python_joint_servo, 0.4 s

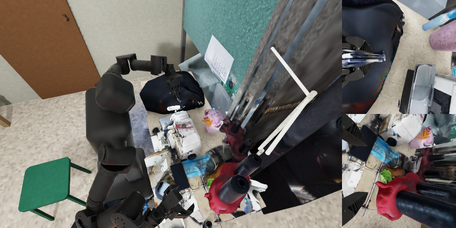R joints 36 -26 -78 -152 -27 70 71, 261 -440 193, 74 31 -59, 39 -92 1, 94. L joints -40 65 -34 -119 16 54 -70, 443 241 86, 13 -49 -86, -97 -25 -1, 19. Camera 143 -580 1079, 17 56 -81, 96 -29 0
right.servo_j([0.637, -0.457, -1.368, -2.649, -0.472, 1.221, 1.237])
right.gripper.move(0.094)
left.servo_j([-0.702, 1.140, -0.589, -2.078, 0.288, 0.941, -1.219])
left.gripper.move(0.019)

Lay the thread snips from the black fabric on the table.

left.servo_j([-0.714, 1.142, -0.587, -2.085, 0.291, 0.959, -1.237])
left.gripper.move(0.004)
